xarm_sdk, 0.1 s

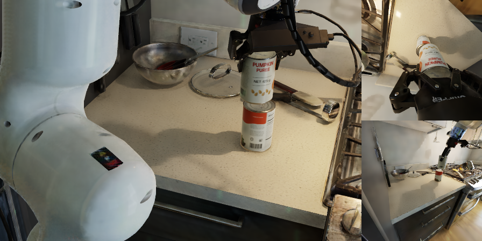R 615 -90 211, 31 16 -94, -46 89 0, 76. Camera -367 -284 698, 79 30 -53, 35 -94 0
arm.set_servo_cartesian([615.4, -90.1, 211.3, 179.9, 20.2, -152.5])
arm.set_gripper_position(731)

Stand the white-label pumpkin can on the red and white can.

arm.set_servo_cartesian([633.6, -96.7, 201.8, 180.0, 20.3, -152.5])
arm.set_gripper_position(347)
